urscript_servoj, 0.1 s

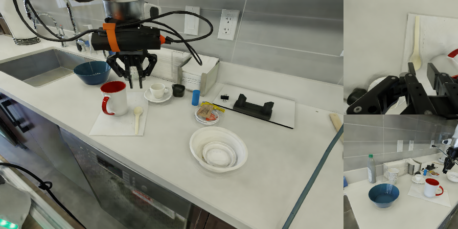R joints -1 -19 -15 -151 0 137 -51, 410 -104 162, 9 6 -99, -59 81 0, 25. Camera 70 -431 411, 67 40 -62, 51 -86 1
servoj([-0.0200, -0.3235, -0.2688, -2.6382, -0.0045, 2.3981, -0.8914])
rq_move(184)

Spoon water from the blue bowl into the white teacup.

servoj([-0.0216, -0.3118, -0.2653, -2.6325, -0.0038, 2.4001, -0.8911])
rq_move(182)
